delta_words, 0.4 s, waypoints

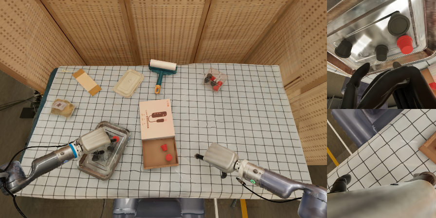R 193 647 9, -13 93 -34, -77 12 63, 106, tips -3 66 143, -4 161 140, -23 81 103, -33 82 79, -50 83 72. L -256 697 88, 32 88 -34, 73 0 68, 42, tips 17 90 122, 37 124 142, 35 78 87, 45 82 70, 57 85 57. Camera 748, 0 93 37, 100 0 0

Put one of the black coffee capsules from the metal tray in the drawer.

R down 1 near 1 tipaway 1 open 1i500500500l500500500 L down 30 tipleft 1 open 4t500500500i500499500
